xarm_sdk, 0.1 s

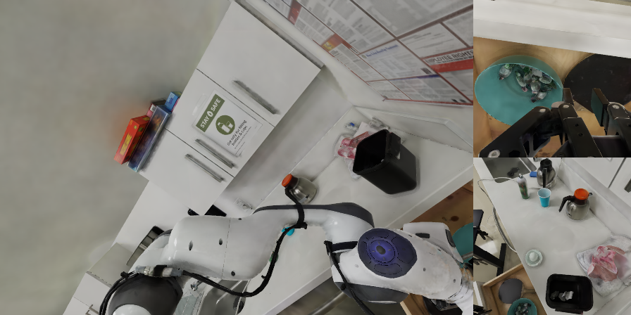R 403 -437 -6, 31 10 -95, -54 83 -9, 26. Camera 108 -664 597, 66 75 -7, 40 -43 -81
arm.set_servo_cartesian([403.4, -436.6, -6.2, -174.5, 18.2, -145.1])
arm.set_gripper_position(253)

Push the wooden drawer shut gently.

arm.set_servo_cartesian([370.5, -444.9, 2.8, -175.4, 21.1, -146.3])
arm.set_gripper_position(255)
